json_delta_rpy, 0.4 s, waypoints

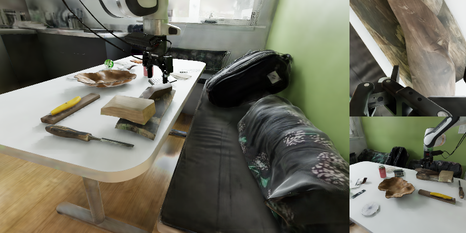R 720 -142 101, 4 0 -100, 18 98 1, 88. Camera 181 -561 302, 76 46 -47, 54 -84 6

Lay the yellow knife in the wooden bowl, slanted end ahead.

{"arm": {"position": {"x": -31.9, "y": 22.6, "z": 24.9}, "rotation": {"roll": -0.5, "pitch": 0.1, "yaw": -22.3}, "grip": 0.68}}
